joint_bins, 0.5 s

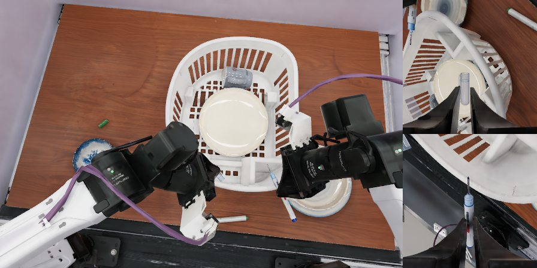R joints 17 85 83 -82 -28 -8, 196 -162 222, -8 49 -87, 44 -77 -47, 10. L joints -48 83 69 -38 32 86, 212 -18 210, -6 -75 -66, -58 56 -59, 14. Camera 144 3 778, 26 3 -96, 11 -99 0

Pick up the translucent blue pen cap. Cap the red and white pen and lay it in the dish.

144 116 111 135 120 127 0 117 130 127 131 126 134 0
